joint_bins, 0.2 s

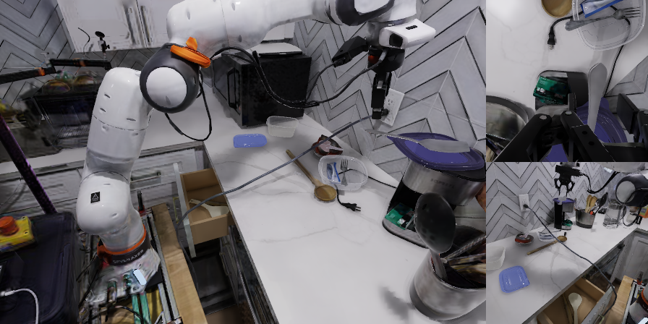R joints -4 25 -18 -56 8 93 38, 691 -185 329, 18 -6 -98, 83 55 11, 46. Camera 112 -558 582, 36 74 -57, 90 -44 -1

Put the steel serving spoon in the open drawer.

128 130 127 131 130 126 128 132
